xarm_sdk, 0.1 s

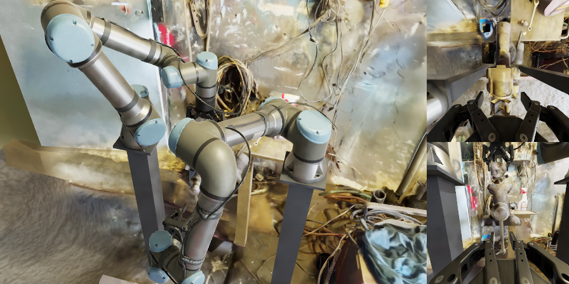R -148 73 14, 100 -4 0, -4 -100 -1, 40. L 58 69 255, 0 1 -100, -2 -100 -1, 87. Camera -1098 -297 1243, 73 21 -66, 28 -96 0
right.set_servo_cartesian([-148.4, 73.5, 13.6, -84.1, -89.7, -98.3])
right.set_gripper_position(384)
left.set_servo_cartesian([58.4, 69.4, 254.8, -179.3, 0.0, -1.0])
left.set_gripper_position(847)

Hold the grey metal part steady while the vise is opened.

right.set_servo_cartesian([-126.0, 72.3, 15.8, -77.2, -89.7, -105.2])
right.set_gripper_position(301)
left.set_servo_cartesian([57.0, 71.0, 221.2, -178.5, -0.2, -1.1])
